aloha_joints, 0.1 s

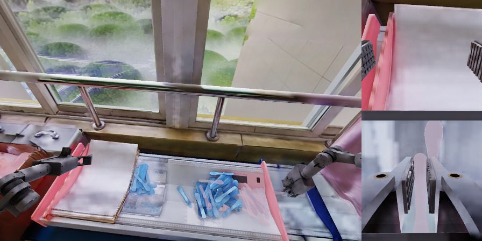R joints -65 47 32 -69 69 46 -59, 456 -528 -36, 7 -3 -100, 100 -4 7, 12. L joints 94 90 -74 -112 12 60 -38, 481 439 161, 72 0 -69, 0 -100 -1, 81. Torso joints 205. Base. Camera 58 4 808, 72 1 -69, 4 -100 3
[1.640, 1.577, -1.295, -1.947, 0.206, 1.047, -0.661, 1.00, -1.134, 0.828, 0.557, -1.208, 1.200, 0.810, -1.034, 0.14, 0.205, 0.000, 0.000, 0.000]

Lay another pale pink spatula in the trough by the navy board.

[1.640, 1.577, -1.295, -1.947, 0.206, 1.047, -0.661, 1.00, -1.137, 0.839, 0.560, -1.188, 1.200, 0.803, -1.049, 0.13, 0.205, 0.000, 0.000, 0.000]
